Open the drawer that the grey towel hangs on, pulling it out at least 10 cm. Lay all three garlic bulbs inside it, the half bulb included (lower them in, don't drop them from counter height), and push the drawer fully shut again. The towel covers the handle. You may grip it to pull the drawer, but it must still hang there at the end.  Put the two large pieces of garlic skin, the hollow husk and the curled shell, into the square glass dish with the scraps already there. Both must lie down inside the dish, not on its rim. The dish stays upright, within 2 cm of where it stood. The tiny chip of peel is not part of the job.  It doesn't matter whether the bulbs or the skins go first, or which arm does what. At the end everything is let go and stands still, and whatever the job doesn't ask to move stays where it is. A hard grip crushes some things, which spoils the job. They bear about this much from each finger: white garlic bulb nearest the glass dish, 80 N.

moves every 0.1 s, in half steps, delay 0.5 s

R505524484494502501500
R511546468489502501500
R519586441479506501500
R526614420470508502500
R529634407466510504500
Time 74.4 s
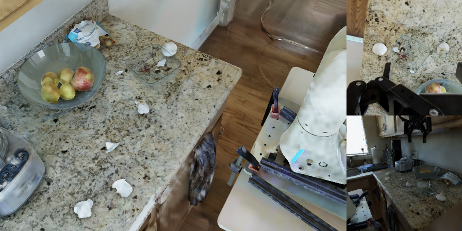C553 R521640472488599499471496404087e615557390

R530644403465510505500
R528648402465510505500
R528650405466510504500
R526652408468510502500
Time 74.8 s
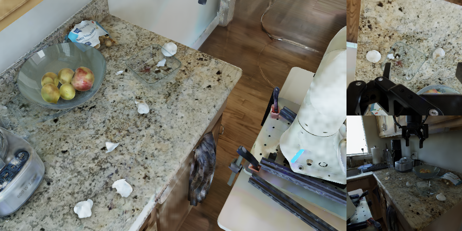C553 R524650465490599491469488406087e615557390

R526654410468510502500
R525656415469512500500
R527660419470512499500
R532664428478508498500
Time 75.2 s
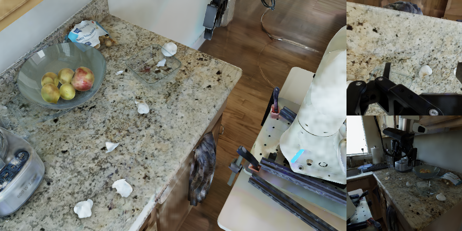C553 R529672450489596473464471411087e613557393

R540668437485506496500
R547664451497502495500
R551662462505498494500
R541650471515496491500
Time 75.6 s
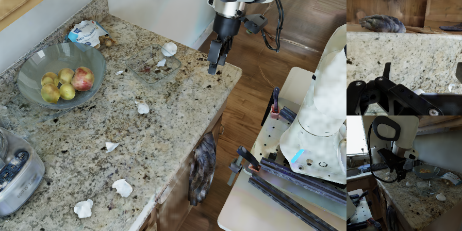C553 R533695435485589457459455421087e603556400

R529642477522494489500
R512630479527494489500
R498622483530496488500
R489616486531496487500
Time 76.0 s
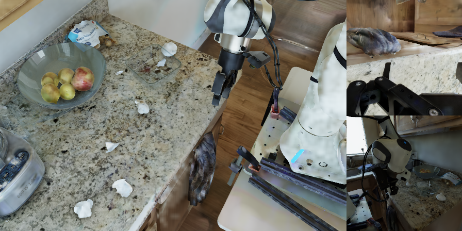C553 R539717424482586452456449426087e581559407

R484612487534498486500
R482600491531500487500
R485590493530500488500
R489562501520500491500
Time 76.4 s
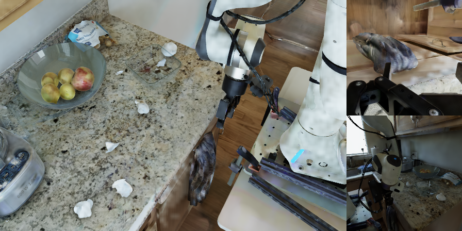C553 R542736419486591462454460421087e558567408

R494538508515498494500
R496520515508498496500
R496506517506500499500
R496502515
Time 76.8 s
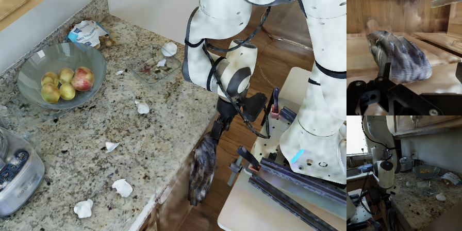C553 R540749415491597476451475417087e542578404

R496500512
R497500510
R497500507
R499500504
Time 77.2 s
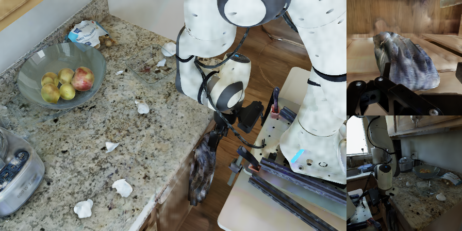C553 R540754415494598480451480415087e536583401

hold
hold
hold
hold
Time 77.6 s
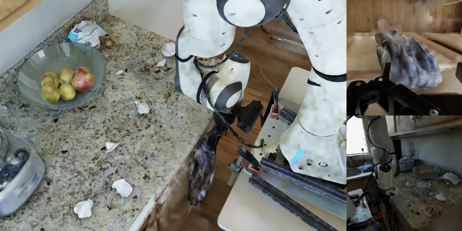C553 R539754416494598482451481415087e536584401

hold
hold
R498516499502500501500
R497532500
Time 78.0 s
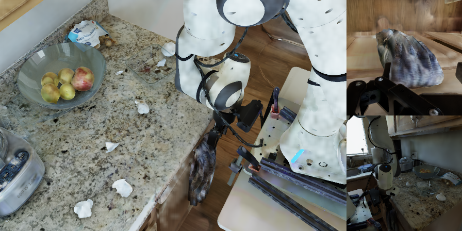C553 R539754417494598482451481415087e536584402

R496548502505502504500
R493560502503502505500
R489564501505502509500
R485564506507500511500
R480558512510500516500
R473554517514500521500
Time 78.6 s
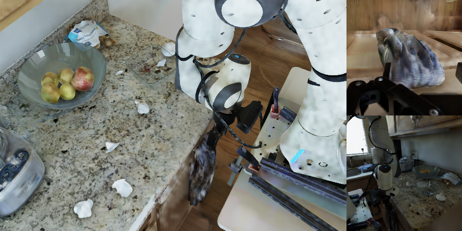C553 R539756417492598484450482415087e534586402

R473546517514500521500
R475540518512500520500
R482526513509498515500
R486514511505498509500
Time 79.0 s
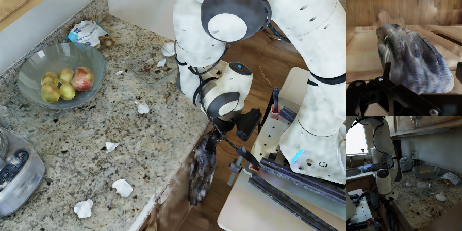C553 R537764417487598487449482416087e528594400

R490504510503498505500
R489498507
R491496505502498504460
R492496504502498504460
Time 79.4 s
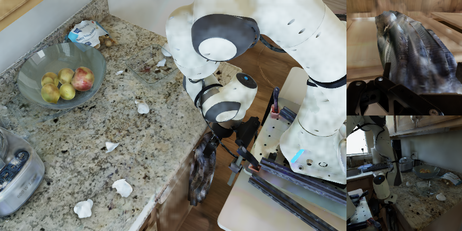C553 R535771419478597493449483416087e524600397

R494498501500498503460
R498498499500498503460
R503500500499500502460
R502500501499502502460
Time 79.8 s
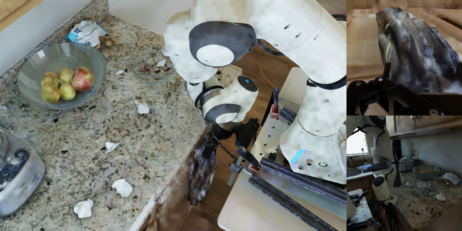C553 R534771420478597494449483415085e523602396

R502500501499502502460
R502500501500502500460e499502494
hold
hold
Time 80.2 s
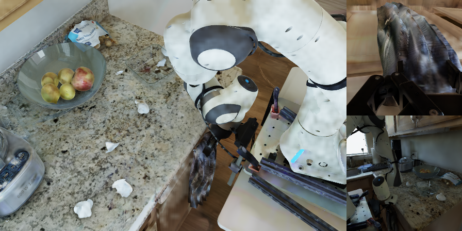C553 R533771420476597495451483414057e523602394

hold
hold
hold
hold
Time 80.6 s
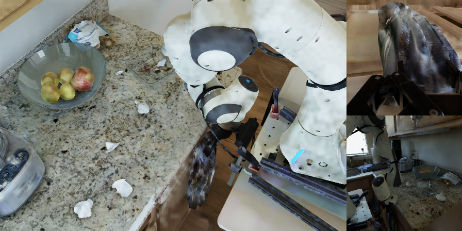C553 R533771420476597494451483414057e523602394

R512498494495500491490
R523496488490498484490
R544492474482494468490
R565486465477490456490
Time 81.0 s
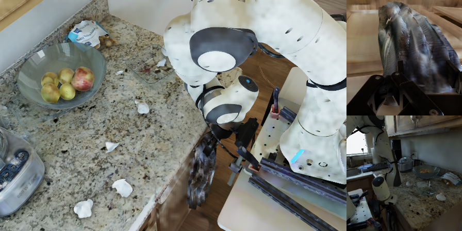C553 R533771420476597494451483415057e523602393

R579482456476488447490
R585480453477488448490
R585476453479488452490
R582472453480486458490
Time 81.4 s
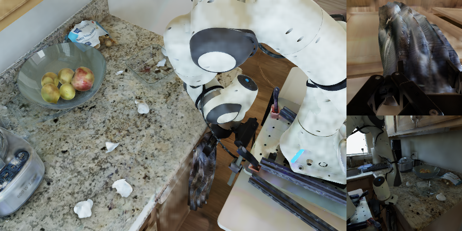C553 R534771419479597491450482415057e524601394

R571472460482486465490
R562472465486488473490
R542476477493490484490
R523478488496492492490
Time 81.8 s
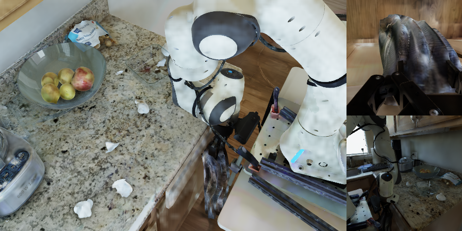C553 R544769413505598479450484415057e525599399

R511480493497494497490
R504482498498494499490
R501482498
R501482498
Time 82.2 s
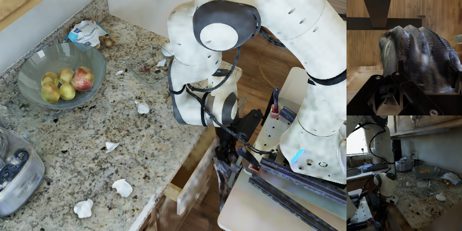C553 R553767408521594471451485414057e525599402

R501482498
R501482498
R501484498
R501486498
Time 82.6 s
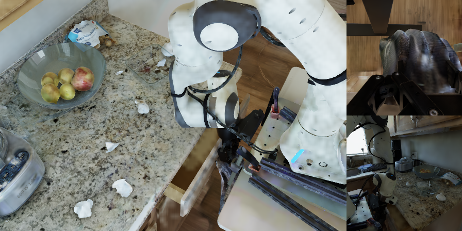C553 R554767408522593471451485414057e526598402

R498488499
R498490499
R498494499
R498496499
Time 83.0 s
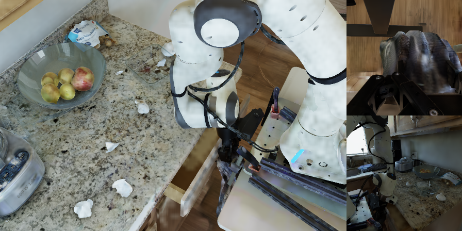C553 R554766408523593471452485414057e526598404

hold
hold
hold
hold
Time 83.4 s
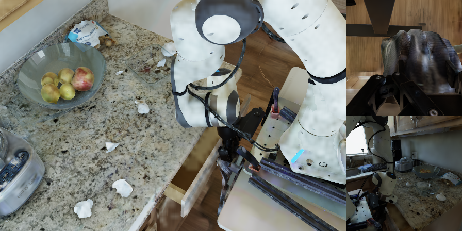C553 R554765408523593471452485413056e527597404

hold
hold
hold
hold
